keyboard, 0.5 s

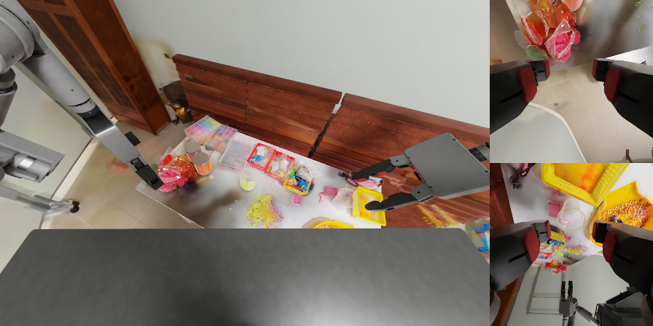R 483 591 266, -54 84 -1, 1 0 -100, 106. L -369 522 308, -1 100 0, 70 1 -71, 106. Base. Head 0 55. Camera 738, 0 82 57, 100 0 0

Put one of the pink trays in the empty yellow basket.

B 14 -18 2.1
